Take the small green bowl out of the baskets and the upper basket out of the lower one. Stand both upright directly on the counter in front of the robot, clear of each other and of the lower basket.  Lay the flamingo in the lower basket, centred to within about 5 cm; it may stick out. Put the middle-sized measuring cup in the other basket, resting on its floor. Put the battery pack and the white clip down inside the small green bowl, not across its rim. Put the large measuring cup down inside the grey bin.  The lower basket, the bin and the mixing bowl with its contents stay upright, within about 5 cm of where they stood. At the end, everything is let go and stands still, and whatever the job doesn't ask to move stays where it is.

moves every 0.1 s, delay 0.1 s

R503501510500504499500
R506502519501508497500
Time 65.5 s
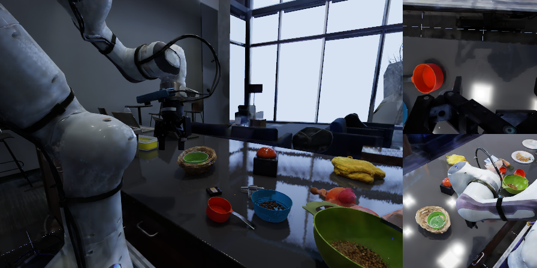C512 R473549401496595468421517559088e420446324

R510504533501514495493
R513505544501519495493
R515506552501521495489
R516507555501523496495
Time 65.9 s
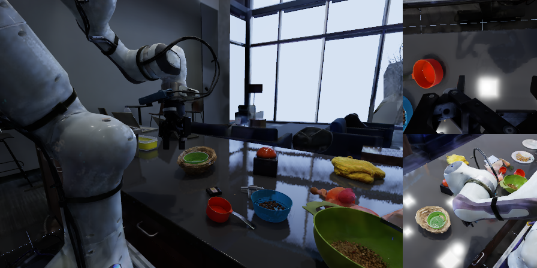C512 R475549408499596471430520568081e422444328

R516508557501523497491
R515508557501523497500
R515507557501523497492
R515507557501523497500
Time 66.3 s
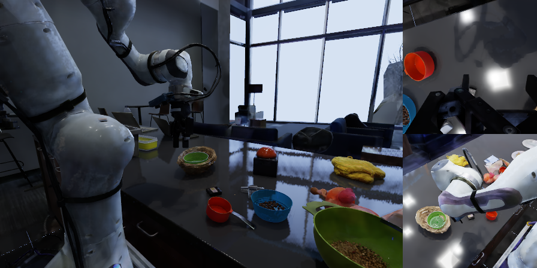C512 R480551422498596473447522582072e430441341

R515506556501523497492
R517506556501523496495
R518506555501523495491
R520506555501523495495
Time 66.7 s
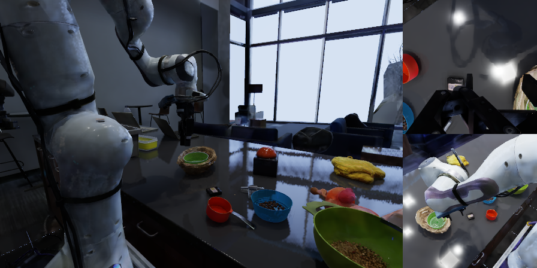C512 R482553437496597476468522592064e439441352

R521507554501522494491
R521507554501522494500
R521507554501522495492
R521507554501522495500
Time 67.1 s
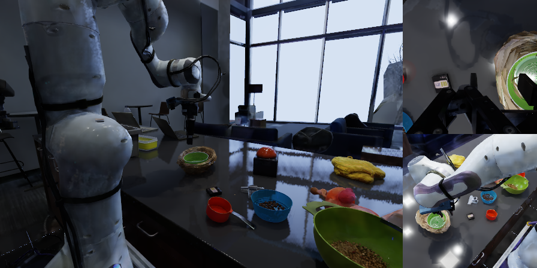C512 R486555451495598479491521597055e447443362

R521506555501522495492
R521507555500522495495
R515505542500515496495
R513505539500514496495
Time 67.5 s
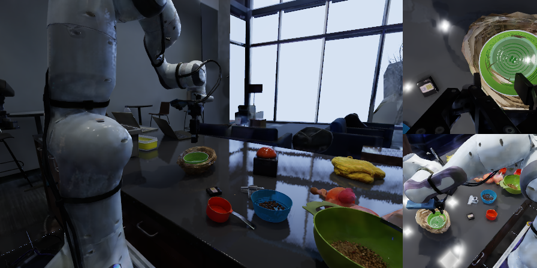C512 R490556465494598482513519597047e456447371

R512503534499513496495
R512501532499513496500
R510500525499510497500
R510501521498508497500
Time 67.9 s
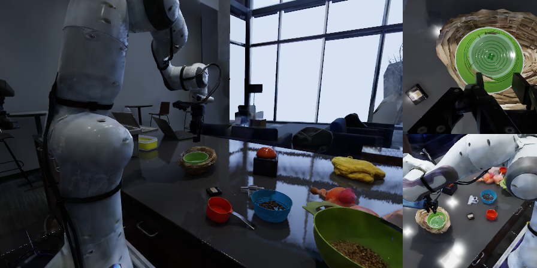C512 R492558474494599484526517595042e461451377

R510501518498507497500
R509500516498507497500
R508500515498507497500
R508500514498506497500
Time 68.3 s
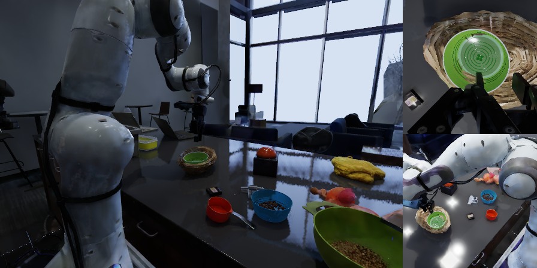C512 R494559479493599485532516593042e463453381

R508500512498505497500
R508500511498505497500
R508500511498505497500
R508499509498504497500
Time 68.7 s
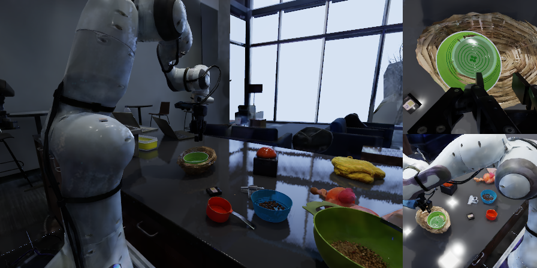C512 R494559482493599486537516592042e464454383

R507499507498503498500
R506499505498502498500
R505498503498501498500
R505498502498501498500
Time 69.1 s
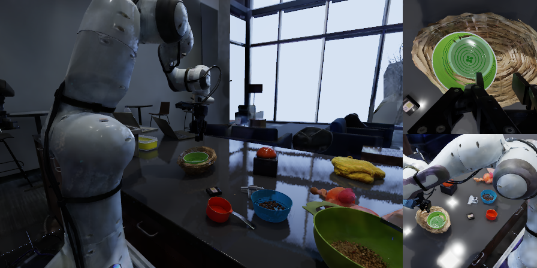C512 R495559483493599486539516591042e465455384

R504498502498501498500
R504499502498501498500
R503500502
R501501502
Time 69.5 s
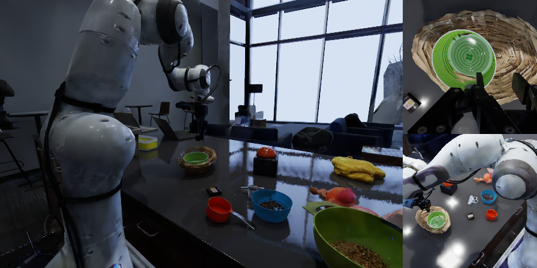C512 R496558483495599484539516590042e465456384

hold
hold
hold
hold
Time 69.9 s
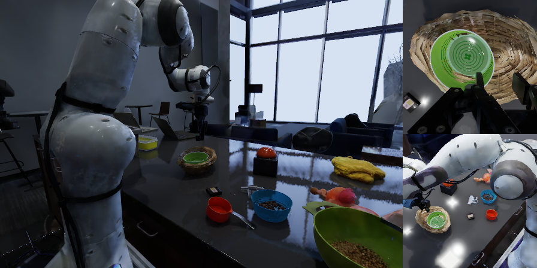C512 R496559484495599484540517590042e465457385

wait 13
R501509499501500501500
R503519499502500503500
R503529499503499504500
R504538500504499505500
R502541501504499505500
R500541501504499505500
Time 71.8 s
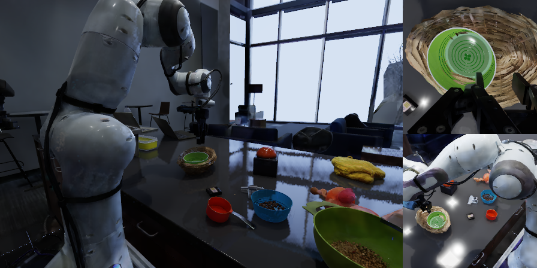C512 R497564483494599484540517590042e466457386

R498537501503499504500
R497534501503499503500
R497526501503499503500
R498519502503499502500
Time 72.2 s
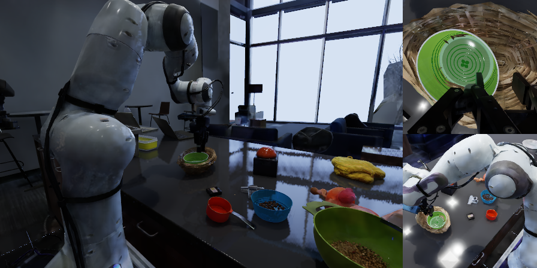C512 R497574482493599485539517590042e468459388

R500513502503499502500
R500509503503499502500
R501508503503499502500
R501507503503499502500
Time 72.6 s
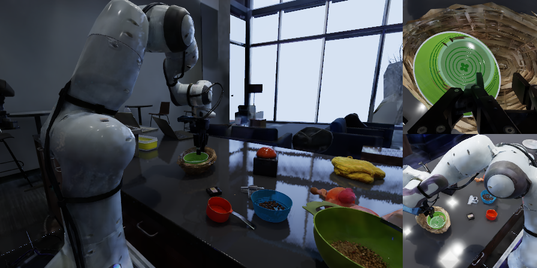C512 R496576482492599485539517590042e468460388

R501507502503499502500
R500507502
R499506501501500502460
R498503501501501502460
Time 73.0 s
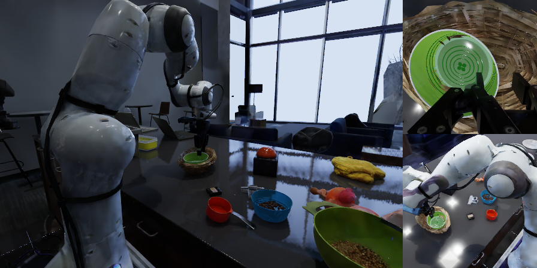C512 R497577482493599486538516591042e469460388

R497501502501501502460
R497499502501501501474
R498498501500500501489
R499498500
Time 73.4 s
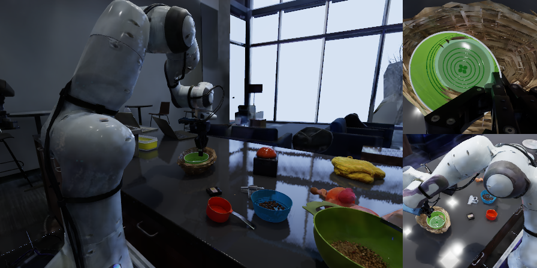C512 R497578483491599487538515591003e469460388

R499498500
R499498500
R499498500
R499498500
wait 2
R499489500
R499480500
R499468499
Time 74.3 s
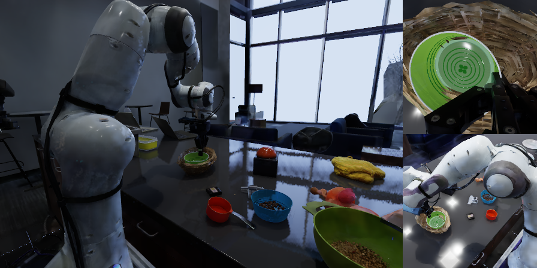C512 R496577483490599487538515591003e469460388

R500457498
R501453497
R501452496
R501462495
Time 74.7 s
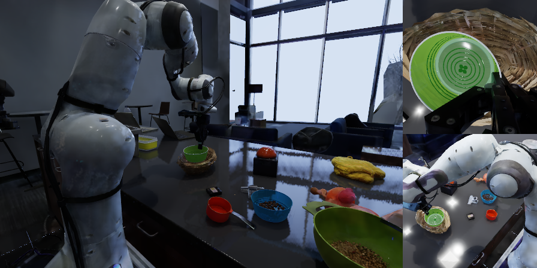C512 R496568484490599487538516591003e467458386

R500472495
R500484495
R501492496
R501495496
